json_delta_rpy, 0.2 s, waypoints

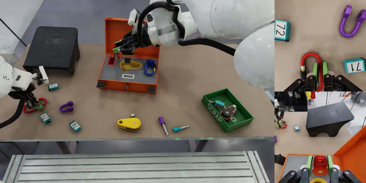R 617 75 154, 15 88 -46, 99 -13 7, 30. L 406 400 15, 15 -21 -97, -82 -57 0, 7. Camera -135 12 713, 66 -3 -75, -2 -100 2

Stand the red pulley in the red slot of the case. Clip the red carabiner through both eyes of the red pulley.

{"right": {"position": {"x": 7.7, "y": 9.3, "z": 0.3}, "rotation": {"roll": 2.6, "pitch": 1.4, "yaw": 0.5}, "grip": 0.00}, "left": {"position": {"x": -0.2, "y": -0.1, "z": -0.2}, "rotation": {"roll": 0.0, "pitch": 0.1, "yaw": 0.0}, "grip": 0.00}}
